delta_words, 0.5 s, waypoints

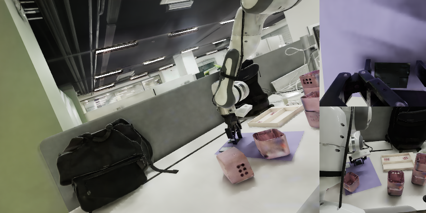R 312 392 855, -1 100 -1, -74 -1 -67, 66. Camera 399, -3 7 100, 93 36 0

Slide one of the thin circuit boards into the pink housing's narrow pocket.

R right 4 down 1 near 7 tipaway 0 close 13
